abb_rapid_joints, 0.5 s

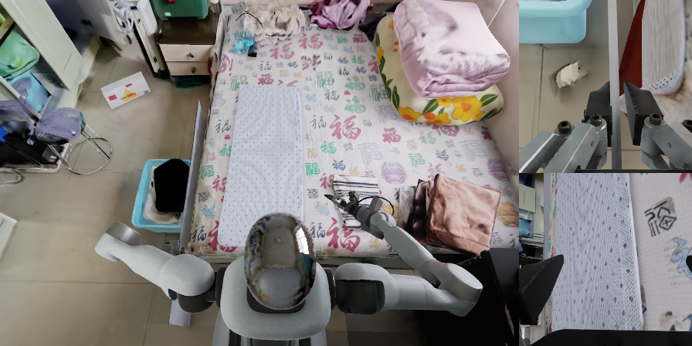R joints -55 19 -12 92 114 -17 -11, 475 -282 333, 61 56 -56, -9 -65 -75, 98. L joints 6 -30 117 -81 -107 -36 -12, 282 470 95, 54 1 -84, 2 -100 0, 14. Camera -112 26 1620, 49 3 -87, 3 -100 -1
T_ROB_R: MoveAbsJ [-55.0,19.2,-12.4,92.5,114.0,-16.7,-11.1], vmax, fine, tool0;
T_ROB_R: g_MoveTo 98.4;
T_ROB_L: MoveAbsJ [6.1,-30.0,116.9,-81.1,-107.0,-35.9,-12.2], vmax, fine, tool0;
T_ROB_L: g_MoveTo 13.7;

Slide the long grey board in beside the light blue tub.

T_ROB_R: g_MoveTo 97.8;
T_ROB_L: MoveAbsJ [7.2,-29.1,115.3,-81.2,-106.2,-35.4,-12.4], vmax, fine, tool0;
T_ROB_L: g_MoveTo 0.0;
